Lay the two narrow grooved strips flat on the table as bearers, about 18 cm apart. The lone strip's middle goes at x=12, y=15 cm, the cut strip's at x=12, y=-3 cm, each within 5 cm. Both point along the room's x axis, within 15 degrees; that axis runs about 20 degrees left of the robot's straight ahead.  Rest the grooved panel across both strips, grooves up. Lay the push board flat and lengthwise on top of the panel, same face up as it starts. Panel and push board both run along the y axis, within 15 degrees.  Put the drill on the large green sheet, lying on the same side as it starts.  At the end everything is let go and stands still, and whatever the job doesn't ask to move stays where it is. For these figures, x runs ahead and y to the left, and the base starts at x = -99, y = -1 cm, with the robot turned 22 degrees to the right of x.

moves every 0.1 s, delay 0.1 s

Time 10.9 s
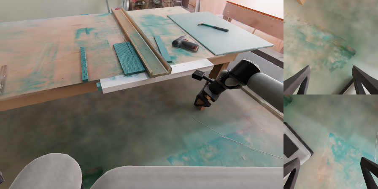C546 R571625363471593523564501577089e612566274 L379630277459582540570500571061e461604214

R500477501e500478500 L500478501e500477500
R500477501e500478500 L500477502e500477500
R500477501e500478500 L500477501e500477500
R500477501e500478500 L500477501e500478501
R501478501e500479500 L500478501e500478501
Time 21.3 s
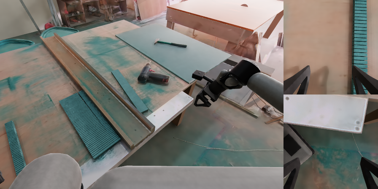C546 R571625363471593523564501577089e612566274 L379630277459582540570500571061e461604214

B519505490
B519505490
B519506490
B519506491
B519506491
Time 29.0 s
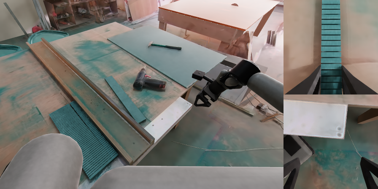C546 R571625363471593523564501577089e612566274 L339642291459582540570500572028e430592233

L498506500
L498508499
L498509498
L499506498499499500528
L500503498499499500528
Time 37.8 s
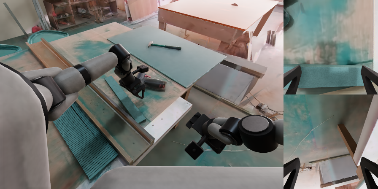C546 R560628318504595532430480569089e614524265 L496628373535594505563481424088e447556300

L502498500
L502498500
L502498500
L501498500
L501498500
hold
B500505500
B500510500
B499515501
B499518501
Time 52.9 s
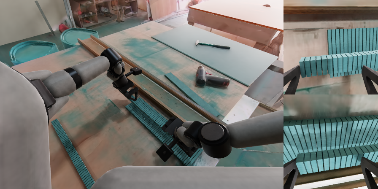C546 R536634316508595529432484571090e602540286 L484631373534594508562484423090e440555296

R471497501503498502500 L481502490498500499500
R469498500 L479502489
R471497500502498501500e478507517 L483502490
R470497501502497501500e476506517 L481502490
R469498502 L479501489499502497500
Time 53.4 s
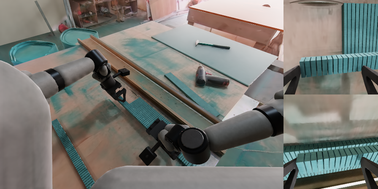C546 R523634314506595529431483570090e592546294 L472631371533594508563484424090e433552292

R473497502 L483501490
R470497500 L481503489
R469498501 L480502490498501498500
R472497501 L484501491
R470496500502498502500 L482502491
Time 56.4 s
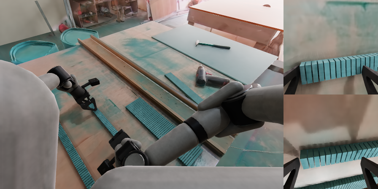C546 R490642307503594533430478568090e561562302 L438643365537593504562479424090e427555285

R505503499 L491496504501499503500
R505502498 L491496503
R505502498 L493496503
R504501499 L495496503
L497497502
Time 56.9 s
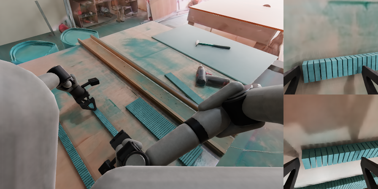C546 R491643307504594533430479568090e561562302 L437642366536593505562480424090e427554285

L498498500
L499499500
hold
R500488500 L500488500
R500477500 L499477499
R515471501499500500500 L514470501501501500500
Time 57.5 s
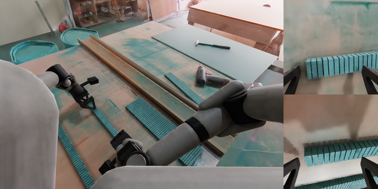C546 R491639306504594533429479567090e564559302 L435638367535594506563481425090e426553285

R532473501499501500500 L531471501
R542484504499502500500 L541484500
R539493504 L540494500501501498500
R538498502499501501500 L539500499
R522498501 L527501498
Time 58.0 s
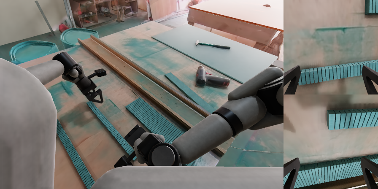C546 R508632306503595530430480569090e579550300 L450630368535593507562482424090e426549285

R524498502 L529501498
R528497500500500502500 L534500499
R539498499 L542500499
R526499501 L531500499
R523498501500500501500 L529500498501501498500
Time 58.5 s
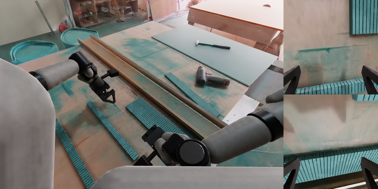C546 R523633306504596529432481571090e594545292 L465630368537593507561481423090e429552288

R527497500499499503500 L533500498
R540498501 L540500497
R526498502 L531500498
R522497500 L529500498
R522498497499500502500 L528501498500501499500
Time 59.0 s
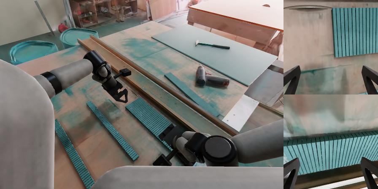C546 R534632306500596529431479569090e605538282 L477630369536593508562483423090e433555290

R529499498 L530500497
R524499499 L529499497
R514498498498500501500 L520500497
R511498498e503485492 L517501497
R509498500e501487494 L514501497
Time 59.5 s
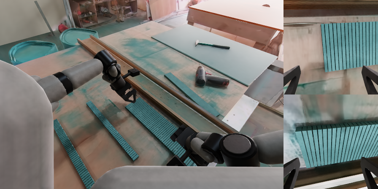C546 R545632305500596527432480571090e611531274 L487630369537593508561483423090e437557293

R508497502 L514501497
R508499500 L512501497
R509500499 L511501497
R509500499 L510501497
R509499499 L511500498
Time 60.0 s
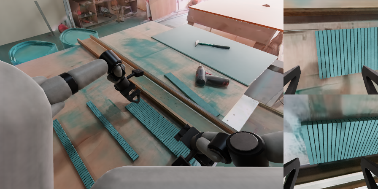C546 R548631305499596528432479570090e612528271 L491630369537592508561483422090e438559294

R505499499 L508501497
R502500499 L506501497
L503501497
L503501497
L503501497
L503501497
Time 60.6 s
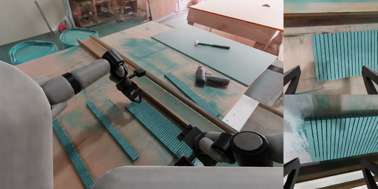C546 R550631305499596528432479570090e612527270 L493630368537592508561482422090e439559294

L502500498
hold
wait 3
R502507503 L504507498
R504514505 L508514496
R503513503 L507512497
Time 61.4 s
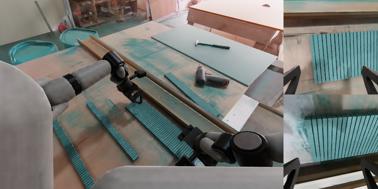C546 R552634306500596527432480571090e612528270 L495632367538592507561481423090e440560294

R497510501 L503512498
R496510502 L499512501
R497511501 L499512501
R498508502 L500510500
R498505503 L499508501
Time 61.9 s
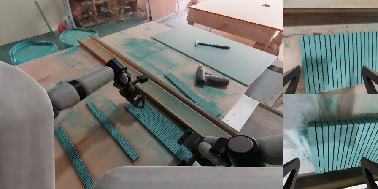C546 R551639305499597526432481570090e612532273 L497638366538592506561480423090e442564294

R498505503 L499508502
R498506503 L498509502
R498506503 L499508502
R498503502 L499505501
R498500503 L499502501
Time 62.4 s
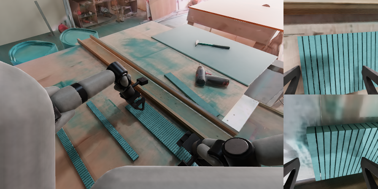C546 R551643305500597526432481571090e611535274 L497641366538592506561480423090e442565294

R499499503 L499501502
R499499503 L499500502
R498499502 L499501502
R498498503
R499498502
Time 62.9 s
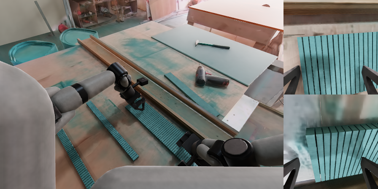C546 R551643305499597526432481571090e611535274 L497642366538592507561481423090e443565294

hold
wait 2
R496499503500499501500 L501499496
R493499506 L503499493500499500500
R491499508 L504499491
R491500507 L505499491
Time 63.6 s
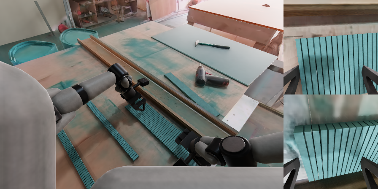C546 R549643308498596528432479570090e610536275 L498642365537592509561483422090e442566293

R492500507 L506499490
R489499510 L509499489
R491497509 L508499490
R492496507 L509498491497501497500
R493488506 L510490491497501497500
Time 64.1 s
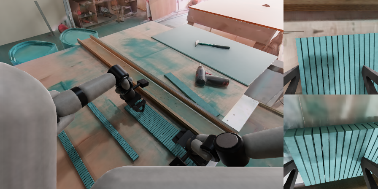C546 R548644309500597524432483571090e610537277 L496642365534593511563486423090e441567292

R493480506 L510483491497501497500
R495474507 L511476493498501497500
R495470509503499501500 L511473494498501497500
R495469508503498501500 L511472494498502497500
R495470506502498501500 L511473492498502496500
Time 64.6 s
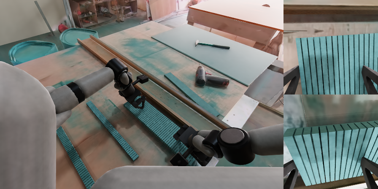C546 R548636309501597524433483572090e610532275 L496634365534593511564486424090e439564292

R496472507503499501500 L512474492498502496500
R496474507503499501500 L511477492497502497500
R496482507503499501500 L512485492497502497500
R496489506503499501500e497490500 L512492492497502497500
R495493505502498502500e497492502 L512496490497502497500
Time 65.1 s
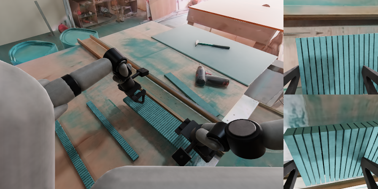C546 R548629309501597524433483572090e611526272 L496626365535593512564486424090e438561293

R495494506502498501500 L511496491497502497500
R495494507503498501500 L511496491497502497500
R495494506503499501500 L511496491497502497500
R495494506503499501500 L511497492498502497500
R495494506503498501500 L511497492498502497500
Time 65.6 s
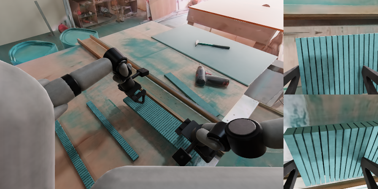C546 R549629309501597523433484572090e611525272 L496626365534593511563486424090e438561293

R494494506503498502500 L510497492498502497500
R494493506503498502500 L510497493498502497500
R494493506503498502500 L511498493498502497500
R494494506503498501500 L511498492497502497500
R494494506503498501500 L511498493497502497500
R494494506503498501500 L511498493498502497500
R495493506503498501500 L511498492498502497500
R495494506503498501500 L511498492497502497500
R495494506503498501500 L511498492498502497500 B500498506
R495493506503498502500 L511498492498502497500 B499496512
R495494506502498501500 L511499492497502497500 B497494517
R495493507503499501500 L510499492497501497500 B496493518
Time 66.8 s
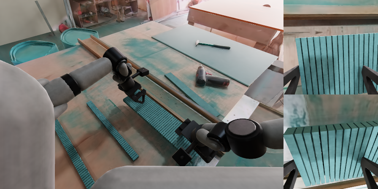C546 R549629309501597523433483572090e611525272 L496626365535593511563486424090e438561293

R495493507503499501500 L510499493497501497500 B495492519
R495494506503498501500 L510499493498502497500 B495492519
R494494506502498501500 L510499493498502497500 B495492519
R494494506503498501500 L510499492497502497500 B495492519
R495494507503499501500 L509499492497501498500 B495492519
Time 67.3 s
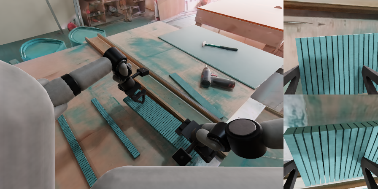C546 R549629309501597523433483572090e611525272 L496626365535593511563486424090e438561293

R495494507503498501500 L510499492497501498500 B495492519
R495494506502498501500 L510499492498502497500 B495492519
R494493506503498502500 L511499493498502497500 B495492519
R495493507503499501500 L510499492498502497500 B495492519
R495493507503499501500 L510499492497502497500 B495492518
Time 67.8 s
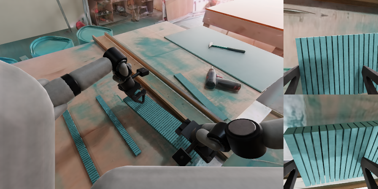C546 R549629309501597523433483572090e611525272 L496626365534593511563486424090e438561293

R495494507503498502500 L510499492497502497500 B495492518
R495494506502498502500 L510499492497502497500 B495492518
R495493507503499501500 L510499492497502497500 B495492519
R496493508503499501500 L510499492497501497500 B495492519
R495493507503499501500 L510499492497501497500 B495492519
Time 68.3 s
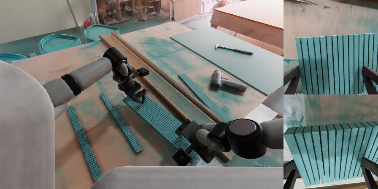C546 R549629309501597523433483572090e611525272 L496626364535593511563486424090e438561293

R494493507503498501500 L510499493498502497500 B495492519
R494493507503498501500 L510499493498502497500 B495492519
R494494507503498501500 L510500492497502498500 B494492519
R494494507503498501500 L510500492497502498500 B494492519
R495493507503499501500 L510499493498502497500 B494492519
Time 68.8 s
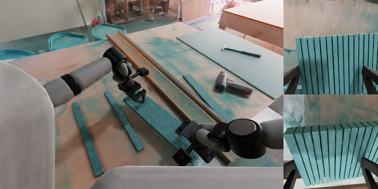C546 R548629309501597523432483572090e611525272 L496626365534593511564486424090e438561293

R495493507503499501500 L511499493498502497500 B495492518
R495494507503498501500 L510499492498502497500 B495492518
R495494506502498502500 L510499492498502497500 B495492518
R495494506502498502500 L510499492498502497500 B495492519
R496493507503499501500 L511499492498502497500 B495493519
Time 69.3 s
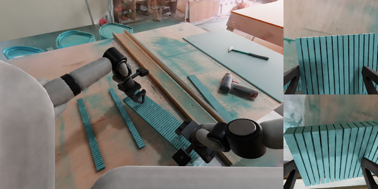C546 R548629309501597523432484572090e611525272 L496626364535593511563485424090e438561293

R496493508503499501500 L510498493498502497500 B495493519
R495493508503499501500 L510498493498502498500 B495493519
R495493508503499501500 L510498493498502497500 B495492519
R495493508503499501500 L510498493498502497500 B495492519
R495493507503499501500 L510498493498502497500 B494492519
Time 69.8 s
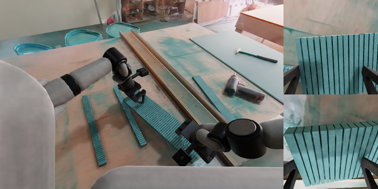C546 R549629309501597523432484572090e611525272 L496626364535593511563485424090e438561293

R495493507503499501500 L510498493498502497500 B494492519
R495493507503499501500 L510498493498502497500 B494492518
R494493507503498501500 L510498493498502497500 B495492518
R494494507503498502500 L510498493498502497500 B495492518
R494494507503498502500 L510498493498502497500 B495492519
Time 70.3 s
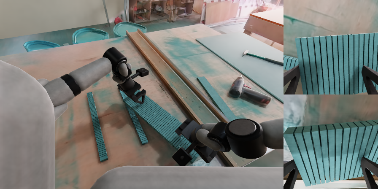C546 R549629309501597523433484572090e611525272 L496626364535593511563485424090e438561293

R495493507503499501500 L511498493498502497500 B495492519
R495493507503499501500 L511498493498502497500 B495492519
R494494507503498501500 L511498493498502497500 B494492519
R494494506502498501500 L511498493498502497500 B494493519
R494493507503498502500 L511498493498502497500 B494493519
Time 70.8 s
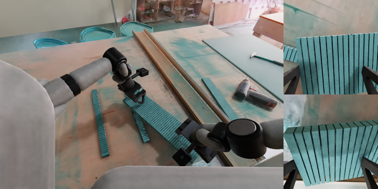C546 R549629309501597523433484572090e611525272 L496626364534593511563485424090e438561293

R495493507503499502500 L511498493498502497500 B495493519
R495493507503499501500 L511498493498502497500 B495492519
R495493507503499501500 L511498493498502497500 B495492519
R494494507503498501500 L510498493498502497500 B495492519
R494494507503498502500 L511498493498502497500 B494492518
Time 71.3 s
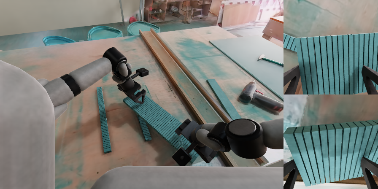C546 R549629309501597523433484572090e611525272 L496626364534593511563485424090e438561293

R494493507503498502500 L511498493498502497500 B494492518
R495493507503499501500 L511498493498502497500 B494492519
R495493507503499501500 L511498493498502497500 B495493519
R495494507503498501500 L511498493498502497500 B495493519
R495494507503498501500 L511498493498502497500 B495493519
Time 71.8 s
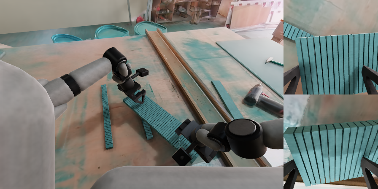C546 R549629309501597523433483572090e611525272 L496626364534593511564485424090e438561293

R495494507503498501500 L511498493498502497500 B495492519
R495494507503498501500 L511498493498502497500 B494492519
R494493507503498502500 L511498493498502497500 B494492518
R495493507503498501500 L511498493498502497500 B494492518
R495493507503499501500 L511498493498502497500 B495493518
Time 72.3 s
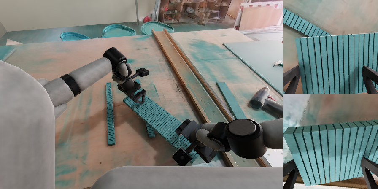C546 R549629309501597523433483572090e611525272 L496626364534593511564485424090e438561293

R495493507503499501500 L511498493498502497500 B495493519
R495494507503498501500 L511498493498502497500 B495493519
R495494506503498502500 L511498493498502497500 B494493519
R495494507503498502500 L511498493498502497500 B494492519
R495493507503499501500 L511498493498502497500 B494492519
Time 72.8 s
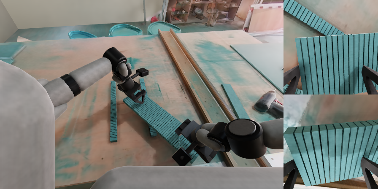C546 R549629309501597523433483572090e611525272 L496626364534593511564485424090e438561293

R495493507503499501500 L511498493498502497500 B495492519
R494494507502498501500 L511498493498502497500 B495493519
R494494506502498501500 L511498493498502497500 B495493519
R495493507503499501500 L511498493498502497500 B495493519
R495494507503499501500 L510498493498502497500 B494492518
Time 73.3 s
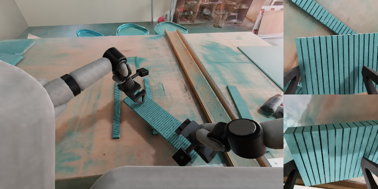C546 R549629309501597523433484572090e611525272 L496626364534593511563485424090e438561293

R495494506503499502500 L510498493498502497500 B494492518
R495494506503499502500 L511498493498502497500 B494492518
R495494506503499501500 L511498493498502497500 B494493519
R495494506502498501500 L510498493498502497500 B495493519
R494494506502498502500 L511498493498502497500 B495493519
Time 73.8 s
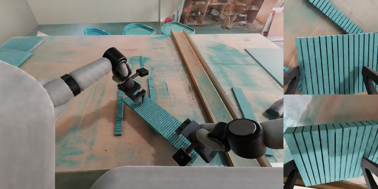C546 R549629309501597523433483572090e611525272 L496626364534593511563485424090e438561293

R494494506502498501500 L511498493498502497500 B495493519
R496494507503499501500 L510498493498502497500 B494493519
R496494507503499501500 L510498493498502497500 B494493519
R495494507503499501500 L510498493498501497500 B494492519
R495494507503499501500 L510499493498501497500 B494492519
